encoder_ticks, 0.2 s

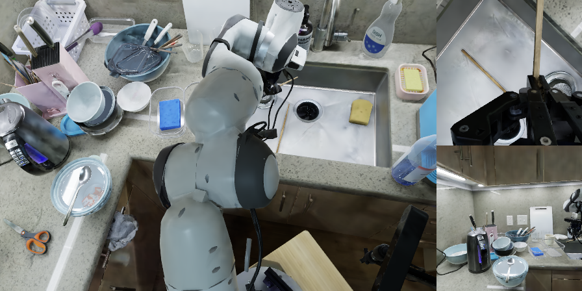R joints -27 49 -26 -73 31 111 35, 540 -482 93, 5 17 -98, 100 -6 4, 6. Camera 50 -117 964, 42 -15 -89, -53 -84 -11
1741,2600,1753,1213,2400,3313,2447,6

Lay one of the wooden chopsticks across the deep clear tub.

1792,2563,1728,1203,2374,3290,2545,0
